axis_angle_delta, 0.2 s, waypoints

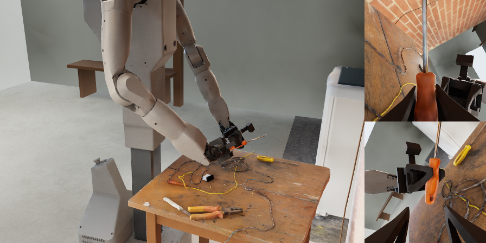R 437 -70 142, 20 96 -18, 54 -26 -80, 47. L 483 6 128, 50 -86 -2, -43 -27 86, 25. Base. Camera 776 -1749 886, -30 89 -34, 95 31 0

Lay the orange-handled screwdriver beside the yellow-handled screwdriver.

right position: -1.9 -3.5 -1.3; rotation: -0.87 0.30 -0.40 11.7; gripper: 4.7
left position: 1.5 1.9 -0.7; rotation: 0.95 0.27 0.18 10.7; gripper: 0.0
